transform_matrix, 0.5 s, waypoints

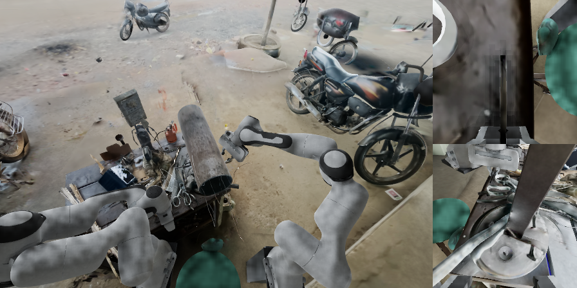R 516 -16 165, -43 50 -75, 76 64 0, 45. L 188 298 16, -9 -5 -99, -86 -50 10, 4. Camera -109 10 1072, 62 3 -78, 5 -100 0
right matrix: -0.484 0.765 -0.425 0.516 0.577 0.644 0.502 -0.016 0.658 -0.003 -0.753 0.165; gripper: 0.045
left matrix: 0.503 -0.859 -0.094 0.188 -0.865 -0.500 -0.046 0.298 -0.007 0.105 -0.994 0.016; gripper: 0.004

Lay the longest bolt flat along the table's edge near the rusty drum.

right gripper: 0.046
left matrix: 0.501 -0.861 -0.090 0.189 -0.866 -0.499 -0.043 0.298 -0.007 0.100 -0.995 0.016; gripper: 0.000
